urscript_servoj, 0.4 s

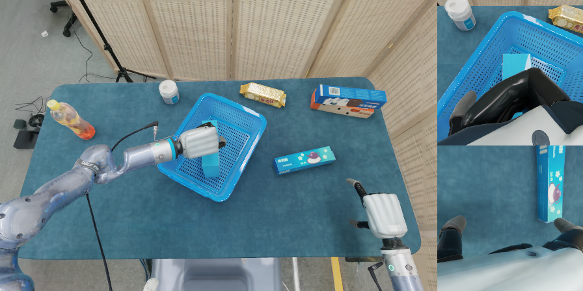R joints 9 -70 4 -88 -87 82 -10, 355 -393 152, 41 17 -90, 89 13 43, 105, tips 11 70 136, 4 163 140, -6 84 87, -22 83 79, -40 84 73. L joints -77 -82 3 -54 112 50 5, 537 37 180, 58 3 -81, 4 -100 -1, 89, tips -7 72 136, 2 153 138, 14 80 94, 26 83 71, 44 81 67. Camera 229 -31 846, 39 3 -92, 3 -100 -3
servoj([0.1623, -1.2164, 0.0636, -1.5292, -1.5117, 1.4342, -0.1781]) # right
rq_move(0) # right
set_thumb([0.011, 0.070, 0.136]) # right
set_index([0.004, 0.163, 0.140]) # right
set_middle([-0.006, 0.084, 0.087]) # right
set_ring([-0.022, 0.083, 0.079]) # right
set_little([-0.040, 0.084, 0.073]) # right
servoj([-1.3445, -1.4320, 0.0455, -0.9359, 1.9575, 0.8679, 0.0855]) # left
rq_move(27) # left
set_thumb([-0.007, 0.072, 0.136]) # left
set_index([0.002, 0.153, 0.138]) # left
set_middle([0.014, 0.080, 0.094]) # left
set_ring([0.026, 0.083, 0.071]) # left
set_little([0.044, 0.081, 0.067]) # left

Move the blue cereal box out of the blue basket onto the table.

servoj([-1.3421, -1.4627, 0.0461, -0.9091, 1.9567, 0.8667, 0.0912]) # left
rq_move(31) # left
